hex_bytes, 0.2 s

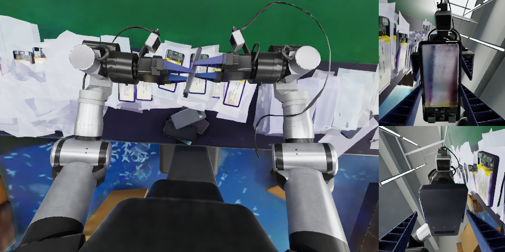R 15 506 49, -100 0 6, -2 96 -26, 89. L -1 506 33, 100 1 -5, 2 -96 27, 64. Camera 716, -1 97 -23, 100 1 0

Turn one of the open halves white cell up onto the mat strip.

80080080080080080021F8027FF7FF7FE8037FF7E8
